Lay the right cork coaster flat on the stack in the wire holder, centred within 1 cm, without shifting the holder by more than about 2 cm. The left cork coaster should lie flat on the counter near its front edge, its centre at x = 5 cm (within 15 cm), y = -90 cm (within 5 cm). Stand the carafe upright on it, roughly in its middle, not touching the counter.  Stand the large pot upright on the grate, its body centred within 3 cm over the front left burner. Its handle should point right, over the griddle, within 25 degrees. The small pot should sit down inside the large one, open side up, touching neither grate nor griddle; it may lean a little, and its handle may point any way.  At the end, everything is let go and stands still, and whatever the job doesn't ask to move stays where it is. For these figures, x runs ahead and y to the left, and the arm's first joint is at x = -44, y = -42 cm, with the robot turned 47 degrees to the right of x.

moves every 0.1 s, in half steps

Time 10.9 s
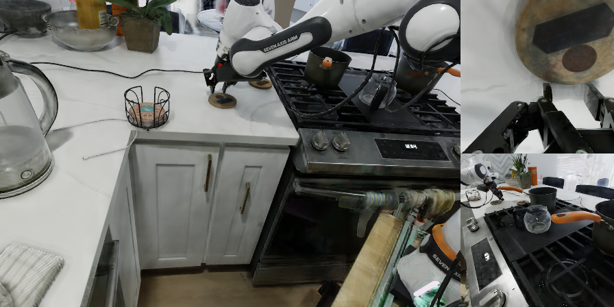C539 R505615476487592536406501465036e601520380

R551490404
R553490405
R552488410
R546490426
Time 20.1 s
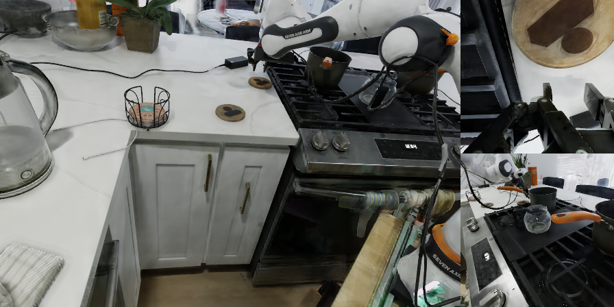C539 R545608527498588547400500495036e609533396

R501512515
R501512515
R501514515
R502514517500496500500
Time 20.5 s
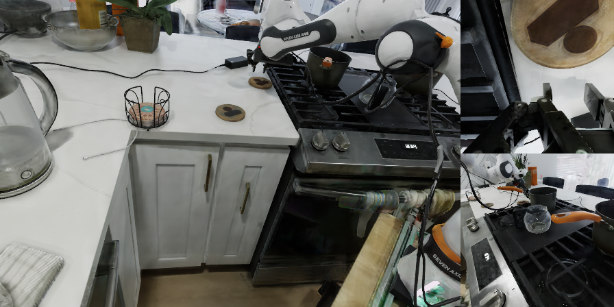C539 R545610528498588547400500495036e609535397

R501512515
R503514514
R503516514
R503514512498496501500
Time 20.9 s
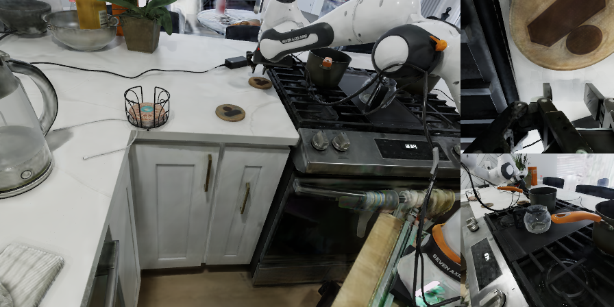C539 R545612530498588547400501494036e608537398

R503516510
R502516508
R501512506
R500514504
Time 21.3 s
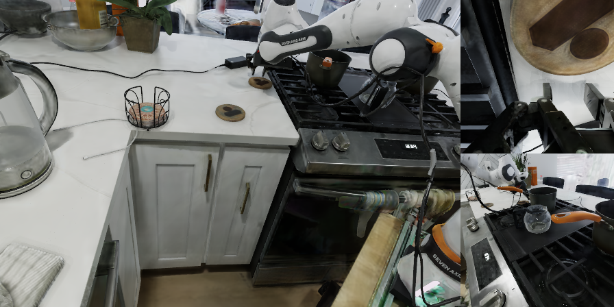C539 R545614530498588547400501493036e608539399

R500516504
R500518504
R500518504
R499518507
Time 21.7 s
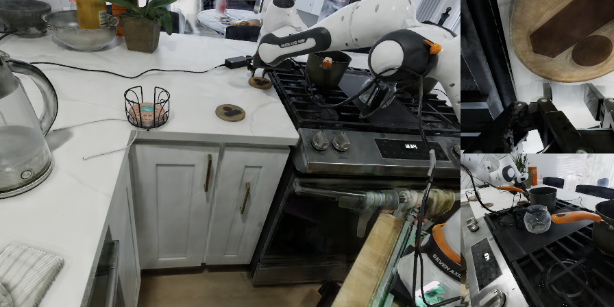C539 R546616530498589546400501493036e608539399

R499522507
R499528507
R499532507
R500500500500500500500
hold
hold
hold
R500498500
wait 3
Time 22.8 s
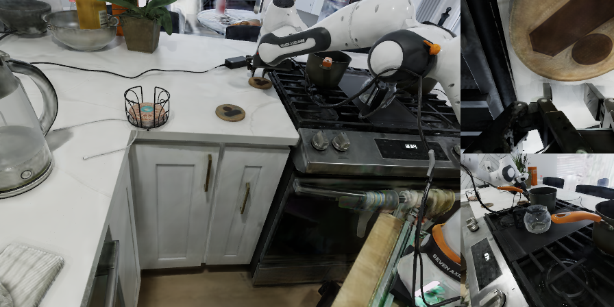C539 R545616530498589546400501493036e608539399

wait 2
R501498493501498502500
R504498485502496504500
R506498471499496503500
R509498455496498502500
R512496434492498502500
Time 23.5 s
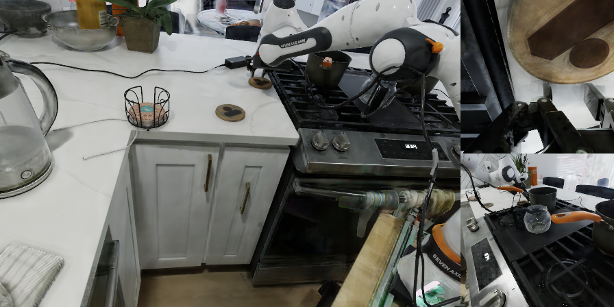C539 R545616529497589546400501492036e608538398

R514498415487498502500
R516498396489500501500
R518498387489500501500
R520496377494500501500
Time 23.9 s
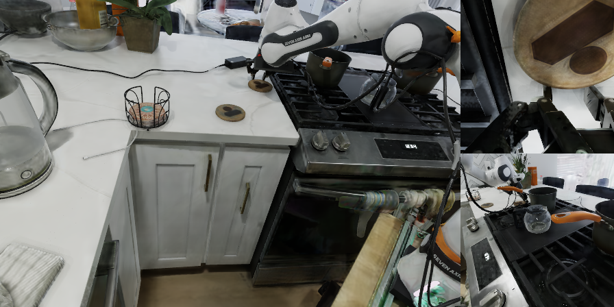C539 R545616519497591542400501491036e609529394

R522496373
R528496370
R532496371
R538496372
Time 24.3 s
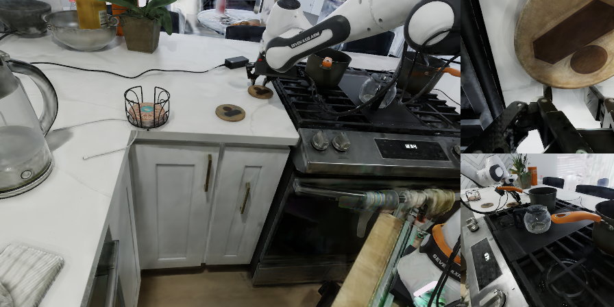C539 R544616504496592540400500490036e611519387

R538496374
R538496374
R537496375
R538494377
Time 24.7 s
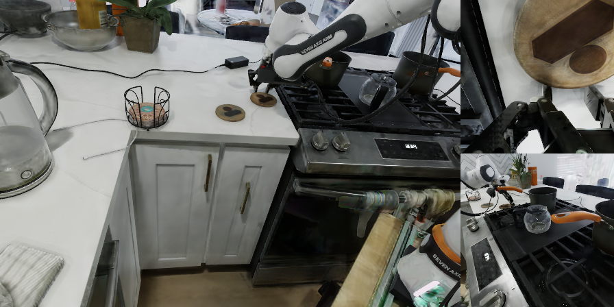C539 R546617490497592540400501491036e613510378

R536494378
R534494379
R534494379
R533494381
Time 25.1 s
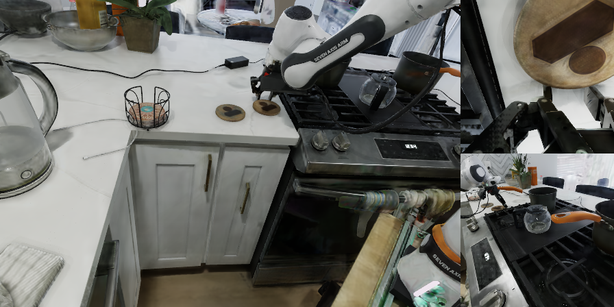C539 R548617475498592540400501491036e616503370

R533494381
R531494382
R531494382
R530494389
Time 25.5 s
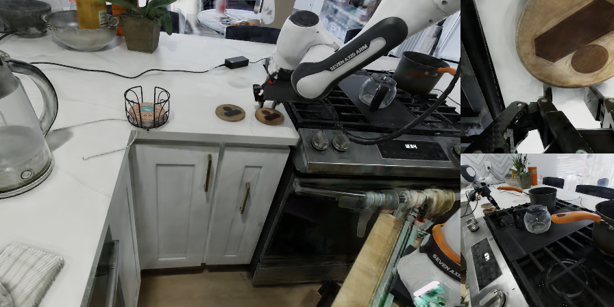C539 R549617461498592540400502491036e620498362

R528494399
R527494413
R523494438
R521492447
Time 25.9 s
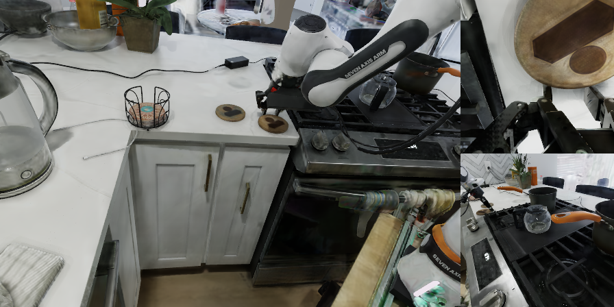C539 R551617451499592540400502491036e623495357

R518494455
R517492458
R515492459
R514492460
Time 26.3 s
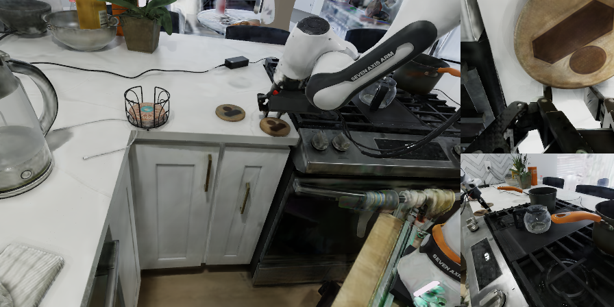C539 R551617447499592540400502491036e625494355

R513492463
R513492463
R514492464
R512492470
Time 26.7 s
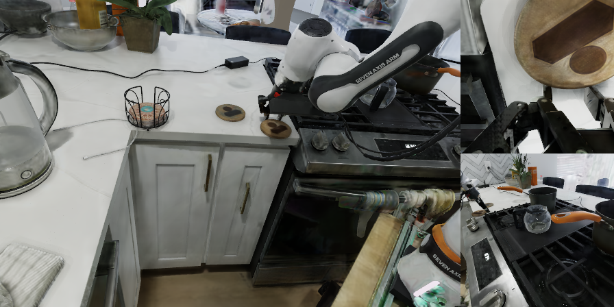C539 R552617444499592540400502491036e626494354

R511492477
R510492479
R509492482
R510492484
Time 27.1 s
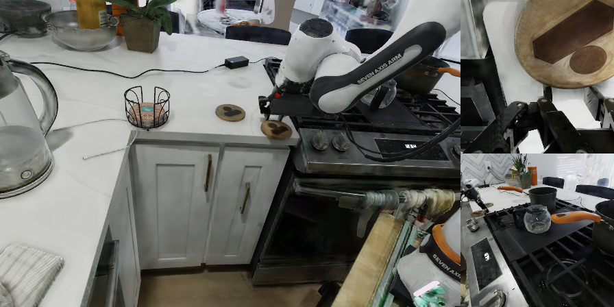C539 R552617443499592540400502492036e627493353

R508492485
R508492485
R506494490
R505496496
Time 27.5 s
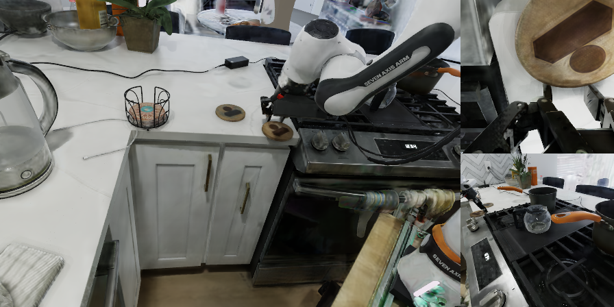C539 R553616441497591541400501491036e628492351

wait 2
R500502504
R500502504
R500502504
R500502504
R500502504
R498502505
R497502504
R497502504
R497502504
R497504504
R497504504
R497504504
R497502504
